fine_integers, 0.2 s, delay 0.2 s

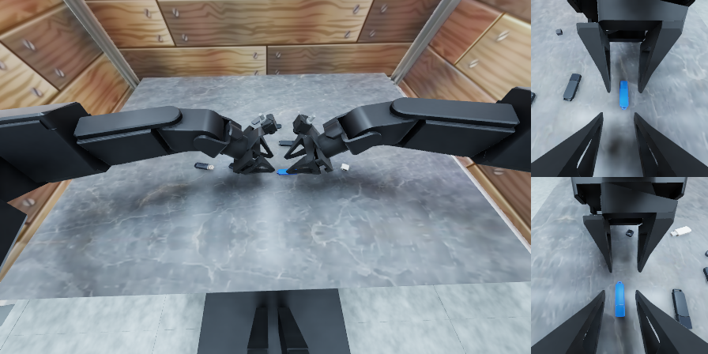R 440 -39 46, -3 75 -67, 100 3 0, 44. L 447 14 42, 3 -73 -68, -100 -5 0, 44. Base. Camera 218 24 367, 49 0 -87, -1 -100 -1
43990,-3913,4572,-16938,-17416,-7528,4390,44661,1372,4191,17827,-17019,7768,4366,0,0,0

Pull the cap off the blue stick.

43932,-5013,4253,-16552,-17607,-7330,4456,44572,-115,3757,18082,-16744,7816,4505,0,0,0
